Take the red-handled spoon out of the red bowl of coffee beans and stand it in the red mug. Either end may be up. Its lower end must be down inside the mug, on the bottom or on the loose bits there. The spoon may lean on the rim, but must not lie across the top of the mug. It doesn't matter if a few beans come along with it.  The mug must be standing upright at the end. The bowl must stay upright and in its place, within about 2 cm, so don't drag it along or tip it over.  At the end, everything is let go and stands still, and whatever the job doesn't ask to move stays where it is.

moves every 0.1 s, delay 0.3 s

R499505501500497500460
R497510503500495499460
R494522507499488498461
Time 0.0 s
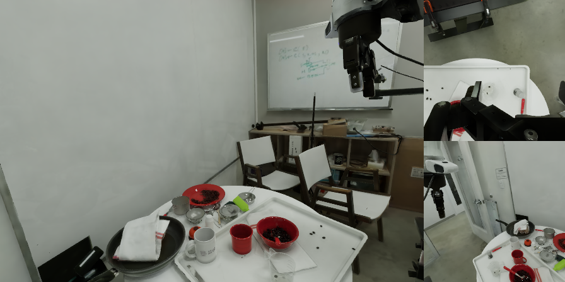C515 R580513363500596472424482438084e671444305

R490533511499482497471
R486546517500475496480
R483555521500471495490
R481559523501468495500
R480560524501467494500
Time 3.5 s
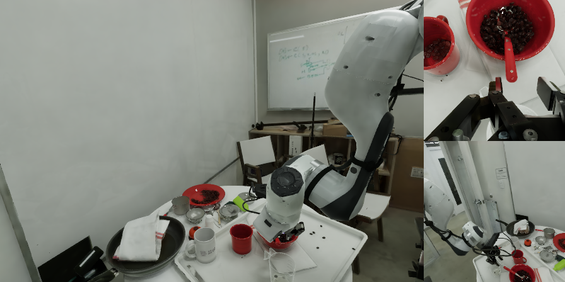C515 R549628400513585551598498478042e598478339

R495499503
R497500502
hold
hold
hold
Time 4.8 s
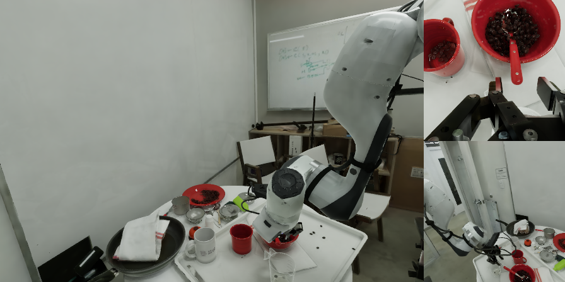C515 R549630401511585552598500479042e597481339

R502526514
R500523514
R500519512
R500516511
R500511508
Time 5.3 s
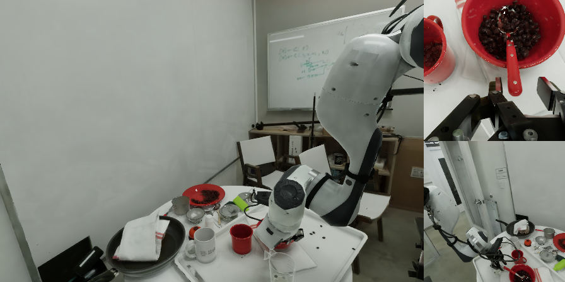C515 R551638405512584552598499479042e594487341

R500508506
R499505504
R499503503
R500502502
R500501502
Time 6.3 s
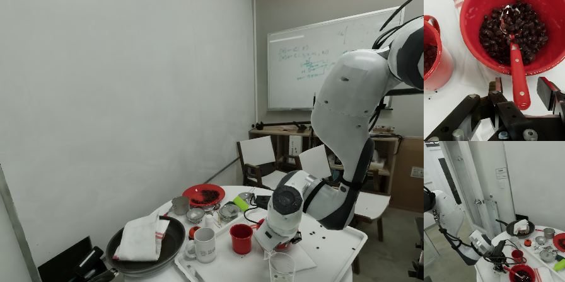C515 R551643409512584553598500479042e592492343

R499500498
hold
hold
hold
hold
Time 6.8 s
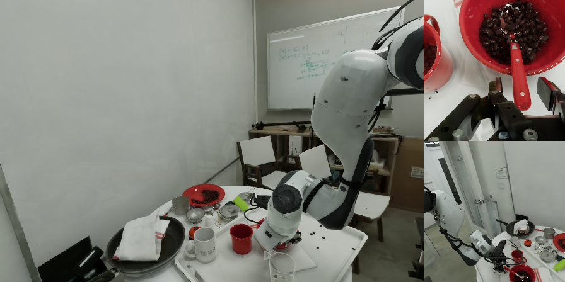C515 R551644408511585552598500478042e592492344

R501499501500501499460
R501499501500501499460
R501499501500501499461
R502499500500500499471
R502500500500500499480
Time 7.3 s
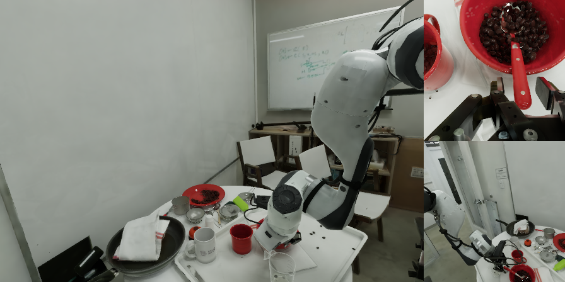C515 R551644408511585552598500478030e592492344

R501500499500501499483
R501500499500501499483
R501500499500501500483
hold
hold
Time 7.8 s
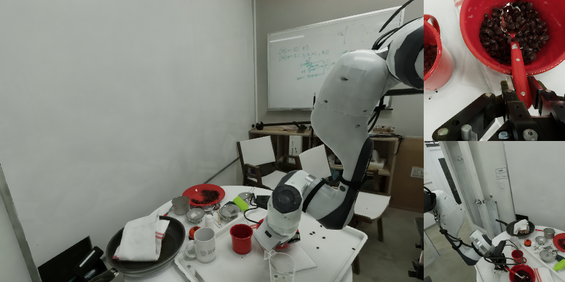C515 R551644409512585552598500478018e592492345

hold
hold
R500495499498500501490
R500491498495500501490
R500479496489500502490
R500468494483500504490
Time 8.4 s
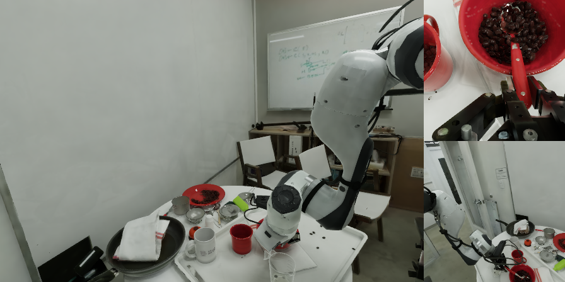C515 R551644408512585552597500477018e594491346

R502454495475499506490
R504443497471499508490
R507435501468498509490
R510432505469498508490
R511431506470497507490
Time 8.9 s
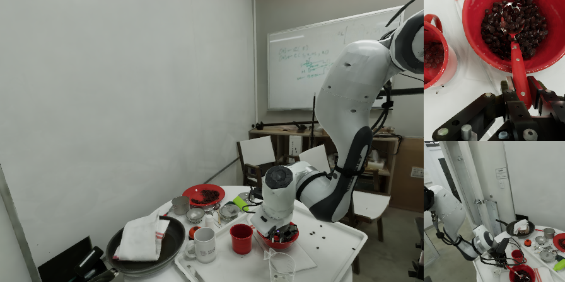C515 R549636408509594532597499476017e604485354

R508431506472497507490
R493429502478497505490
R477427500485498504490
R451445493492498502490
R433463487496498500490
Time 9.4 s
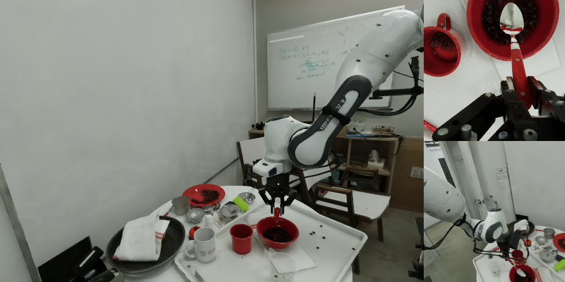C515 R551611413499600494597500476017e627474366

R429485486
R429502489
R440514495
R451520502500503499490
R465520508501503498490
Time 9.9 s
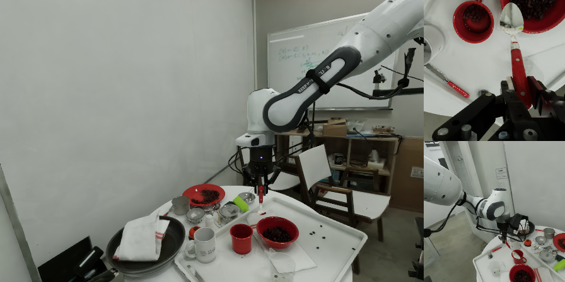C515 R534594410497599487598501480017e627473365

R476517510502503498490
R486511511502503498490
R492508511503503497490
R497505511503503497490
R498504509504502497490
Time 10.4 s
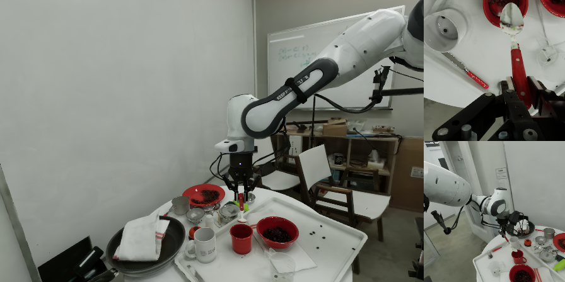C515 R517598406495599484598502480017e618482367

R499505508504502497490
R500505507504502497490
R500505507503502497490
R500504505502501498490
R500502504
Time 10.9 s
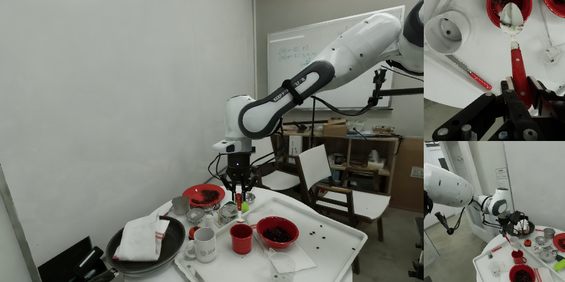C515 R517598408496599485598501478017e616484367

R500501502
hold
hold
hold
hold
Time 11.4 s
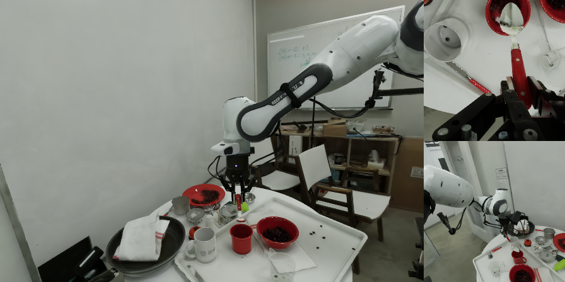C515 R516599409497599487597499477017e615485367

R499506500
R498512501
R497527503
R495539504501500500490
R494546504503500501490
R492547502504500502490
R493543500505500502490
R493537499505500502490
